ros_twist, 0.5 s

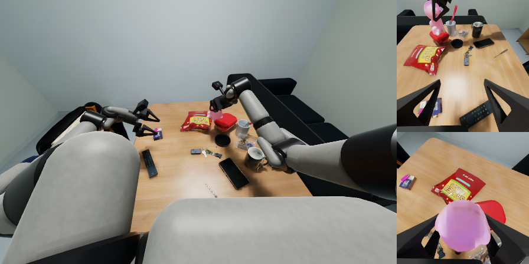R 675 -43 201, 54 36 -76, 55 -84 -1, 70. L 513 263 202, 8 -83 -55, -100 -9 0, 89. Base. Camera 67 60 615, 70 0 -71, -1 -100 -1

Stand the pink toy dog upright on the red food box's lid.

right_twist: {linear: {x: 0.091, y: -0.151, z: -0.046}, angular: {x: -0.01, y: 0.00, z: -0.09}}
right_gripper: {position: 0.030}
left_twist: {linear: {x: 0.000, y: 0.000, z: 0.000}, angular: {x: 0.00, y: 0.00, z: 0.00}}
left_gripper: {position: 0.089}
cmd_vel: {linear: {x: 0.000, y: 0.000}, angular: {z: 0.000}}
